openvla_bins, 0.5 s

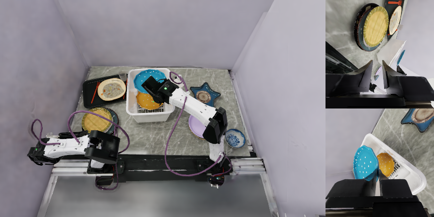R -3 -111 896, 22 -40 89, 60 77 20, 7. L -407 136 829, 5 -36 93, 6 -93 -37, 32. Camera 959, 3 -51 -86

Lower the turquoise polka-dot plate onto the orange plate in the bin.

123 147 170 92 136 126 1 128 128 128 128 128 128 92
